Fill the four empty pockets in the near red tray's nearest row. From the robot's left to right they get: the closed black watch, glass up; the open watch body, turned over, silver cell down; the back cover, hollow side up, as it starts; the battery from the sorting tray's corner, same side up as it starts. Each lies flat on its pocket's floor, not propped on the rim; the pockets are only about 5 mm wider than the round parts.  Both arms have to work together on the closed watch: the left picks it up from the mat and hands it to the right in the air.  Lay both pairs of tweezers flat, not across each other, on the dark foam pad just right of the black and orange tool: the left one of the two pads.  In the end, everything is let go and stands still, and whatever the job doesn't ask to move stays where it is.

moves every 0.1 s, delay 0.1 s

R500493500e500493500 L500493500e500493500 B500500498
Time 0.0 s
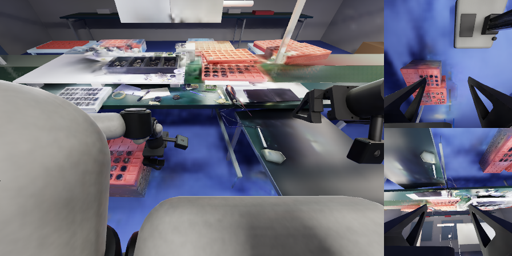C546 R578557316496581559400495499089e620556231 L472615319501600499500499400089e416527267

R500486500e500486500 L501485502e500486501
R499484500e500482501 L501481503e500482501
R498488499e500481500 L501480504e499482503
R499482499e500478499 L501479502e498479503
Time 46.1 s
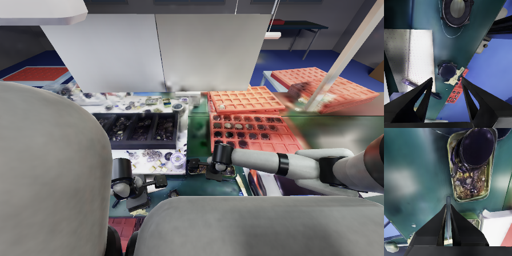C546 R523655318493600502517499598008e593573285 L452649291500600499535499406061e416531261

R520463499499500498492 L500513500
R538464498499499498492 L500514500
R551468498500498498492 L501513500
R565481494499497498492e542441478 L502511499
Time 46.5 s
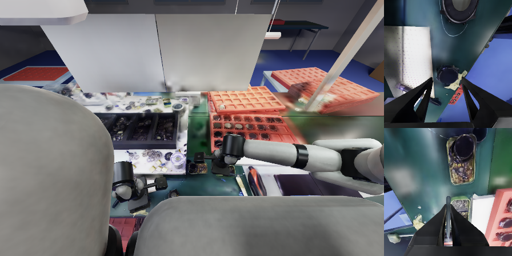C546 R534643318493600502515499599008e601562282 L452654291500600499535499406061e416535263

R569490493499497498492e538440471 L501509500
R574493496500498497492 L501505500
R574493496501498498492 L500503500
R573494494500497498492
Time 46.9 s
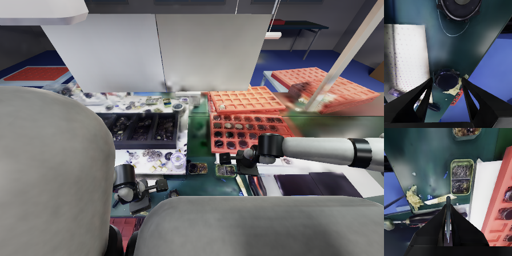C546 R563640315493600502508499600004e615540270 L452657291500600499535499406061e416537264

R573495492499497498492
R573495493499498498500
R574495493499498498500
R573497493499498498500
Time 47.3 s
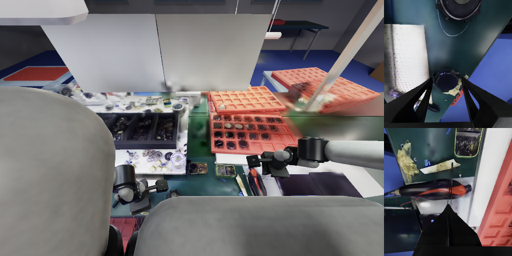C546 R585640312492600500503500600000e619529260 L452657291500600499535499406061e416538264

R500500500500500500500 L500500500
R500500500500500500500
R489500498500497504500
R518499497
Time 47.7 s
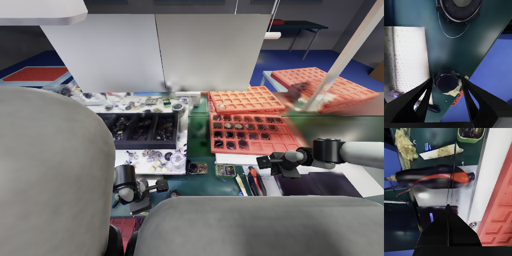C546 R589640312490600500500500600000e620526257 L452657290500600499535499407061e416538264

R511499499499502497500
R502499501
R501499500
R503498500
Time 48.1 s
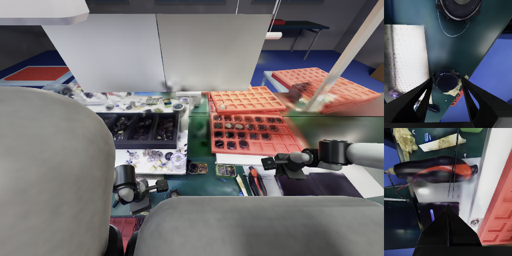C546 R592640312492600500502500600000e620525256 L452657291500600499535499406061e416538264

R504498500
R502499500
hold
hold
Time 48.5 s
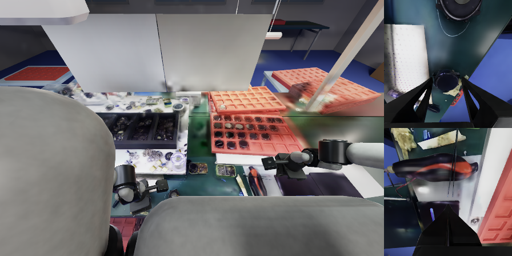C546 R593640312493600500502500600000e620526256 L452657291500600499535499406061e416538264

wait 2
R495499501500500501525
R490500502500501501525
R479500503500502502521
R469501504500502504505
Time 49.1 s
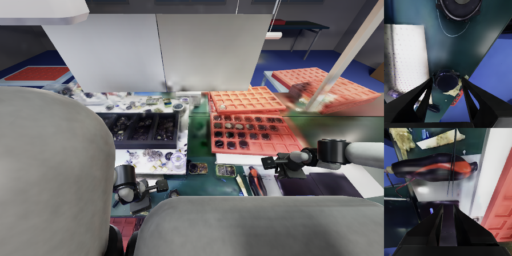C546 R591640312494600500504501600024e620527257 L452657291500600499535499406061e416538264

R463501505500502505500
R463501507501503504500
R463501507501503504500
R464501506501502504500
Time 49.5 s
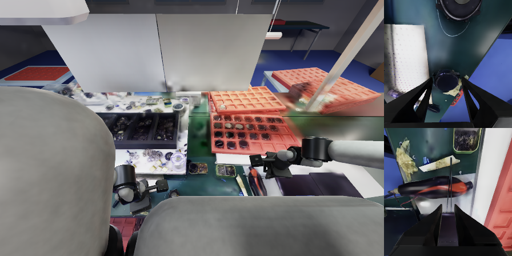C546 R577641314489599500508501600026e619531261 L452657291500600499535499406061e416538264

R474500505501502503500
R480499503501501503500
R490499502
R496499502
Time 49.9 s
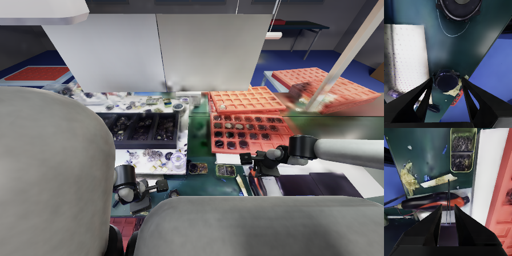C546 R570641315486599500510501600026e618535264 L452657291500600499535499406061e416538264

R498499502
R498499501
hold
hold
hold
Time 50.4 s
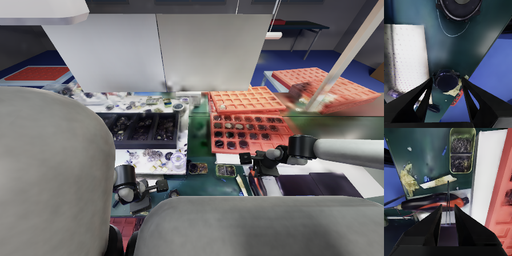C546 R570641315485599501510501600026e618535264 L452657291500600499535499406061e416538264

hold
R500501500500500498500
R500503500500500496500
R500506500500500494500
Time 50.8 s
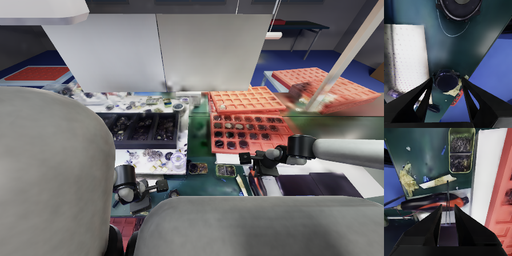C546 R570642316489599501511500599026e618536266 L452657291500600499535499406061e416538264

R501509499500499492500
R502511500500499493500
R501511501500499494500
R503510500500500496500
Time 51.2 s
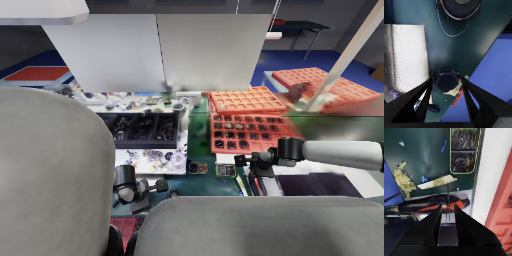C546 R570645316497600501510499600026e616540268 L452657291500600499535499406061e416538264

R501510498
R503508499
R504507500
R502504501
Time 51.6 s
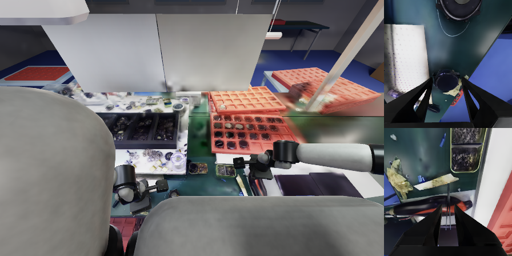C546 R570648315498600500510500599026e616542270 L452657291500600499535499406061e416538264

R500503501
hold
hold
R502500501
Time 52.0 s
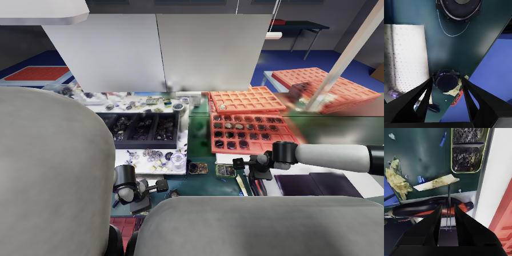C546 R570649315498600500510500600026e616543270 L452657291500600499535499406061e416538264

R502500501
R502500501
hold
hold
hold
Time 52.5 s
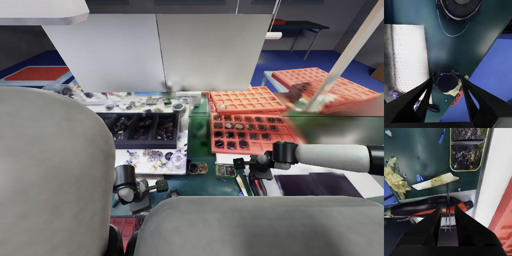C546 R570649315498600501510500600026e616543270 L452657291500600499535499406061e416538264

hold
hold
hold
R499499500500500500485
R500499500500500500485
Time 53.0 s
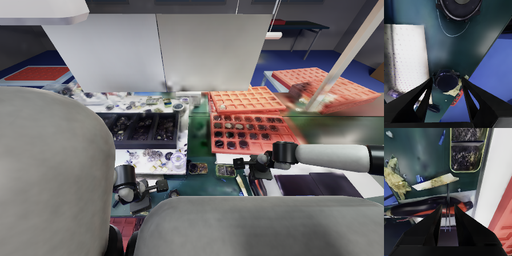C546 R570649315498600501510499600019e616543270 L452657291500600499535499406061e416538264

R500499500500500500492
hold
hold
hold
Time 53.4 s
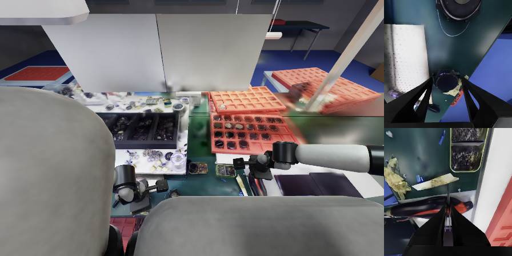C546 R570649315498600501510499600010e616543270 L452657291500600499535499406061e416538264

R500499500500500500489
R500499500500500500489
R500499500500500500494
R500499500500500500494
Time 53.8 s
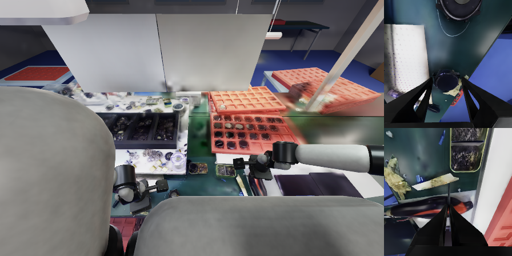C546 R570649315498600501510499600007e616543270 L452657291500600499535499406061e416538264

R499499500500500500494
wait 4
R501498500 L500499500500500500477
R501497500 L500499500500500500477
R504492499 L500499500500500500487
R507487499 L501499500500500500492
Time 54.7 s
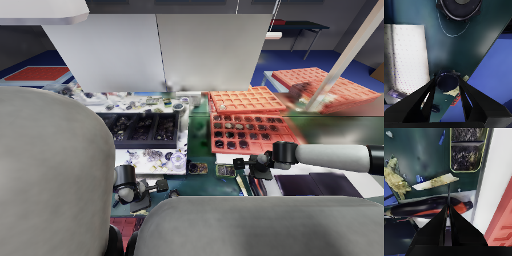C546 R571649315499600501510499600007e616541269 L452657291500600499535499406047e416538264

R519483498500499500494 L501499500500500500492
R526484495499498500494 L500499500500500500492
R539490492499498499494
R543494492499497500494
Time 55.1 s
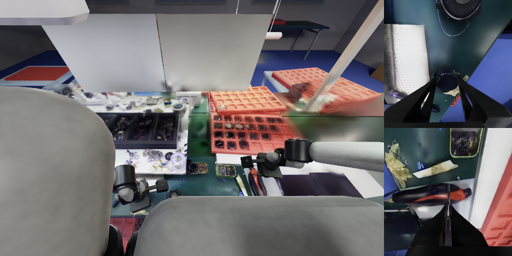C546 R580643315498600502508498600006e618534264 L452657291500600499535499406047e416538264

R546498491499497500494
R551501491499498499494
R548502491499498499494
R546502491499498499494
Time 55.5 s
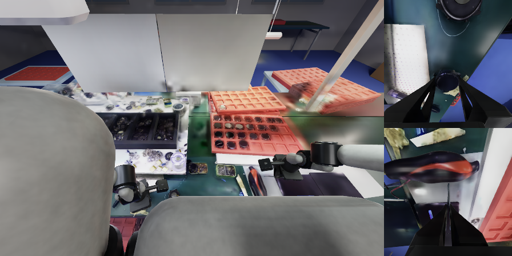C546 R599643311498600501503499600006e620527257 L452657291500600499535499406047e416538264

R544507492499498500494
R543511492499497500494
R536518492
R528521494
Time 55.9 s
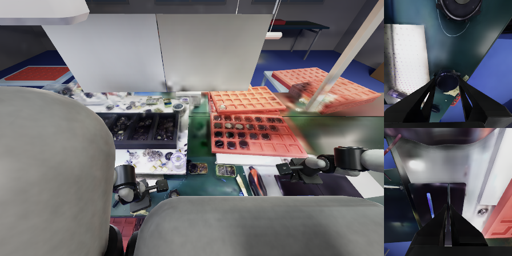C546 R616649308499600500501500600006e620528256 L452657291500600499535499406047e416538264

R515521497500499500494
R504520499
R497515500
R498511501
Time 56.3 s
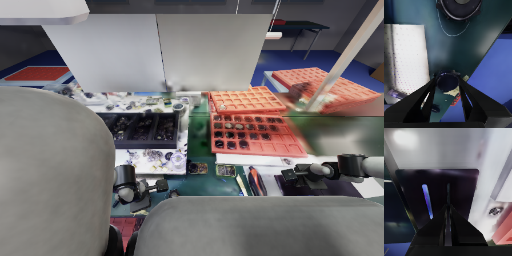C546 R618656307499600500500500600006e620531257 L452657291500600499535499406047e416538264

R499506502
R500503502
R499502501500499501520
R500502501500499500520
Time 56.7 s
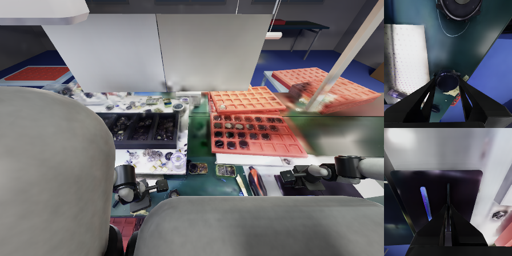C546 R618657308499600500500500600016e620533258 L452657291500600499535499406047e416538264

R499502501500499500517
hold
hold
hold
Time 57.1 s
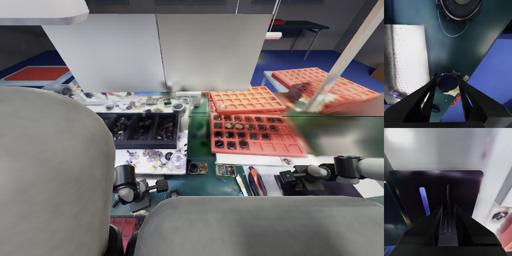C546 R618657308499600500499500600025e620533258 L452657291500600499535499406047e416538264

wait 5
R500498498
R500498497
R500497494
R500496493
R500495491
R499495491
R500495493
